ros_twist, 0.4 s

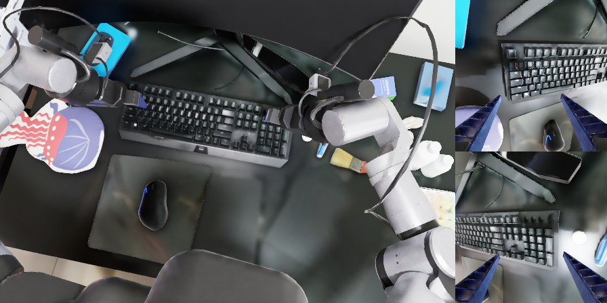R 495 -60 101, 22 43 -88, 8 -90 -42, 102. L 448 322 100, 23 -33 -92, 7 -93 35, 100. Camera 142 -13 1121, 24 6 -97, 26 -97 0

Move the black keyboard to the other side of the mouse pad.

right_twist: {linear: {x: 0.000, y: 0.000, z: 0.000}, angular: {x: 0.00, y: 0.00, z: 0.00}}
right_gripper: {position: 0.103}
left_twist: {linear: {x: 0.046, y: 0.009, z: -0.003}, angular: {x: -0.10, y: -0.07, z: 0.03}}
left_gripper: {position: 0.101}
